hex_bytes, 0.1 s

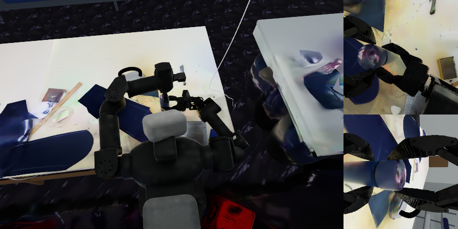R -78 1118 660, -92 32 21, 23 0 97, 59. L -65 1047 661, 0 100 -1, 19 -1 -98, 62. Camera 1210, -2 89 46, 100 2 0

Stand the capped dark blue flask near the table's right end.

80080080080080080091D80D80180E8048188C75D7
